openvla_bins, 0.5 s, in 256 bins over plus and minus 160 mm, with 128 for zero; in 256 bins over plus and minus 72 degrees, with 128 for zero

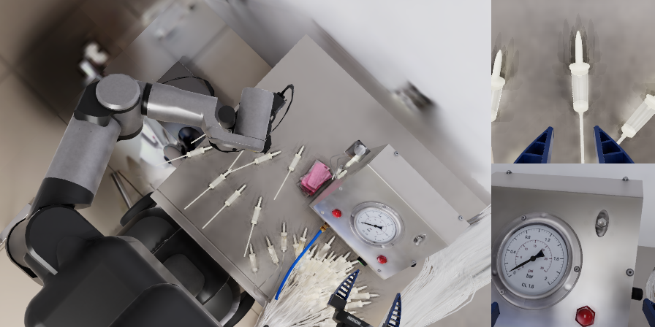R 295 281 1011, 47 -82 32, 87 50 -1, 102. L 8 -69 1169, -1 5 100, 80 60 -2, 29. Camera 1232, 1 -5 -100

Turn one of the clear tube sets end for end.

128 128 128 128 128 128 255 137 124 150 128 128 128 69
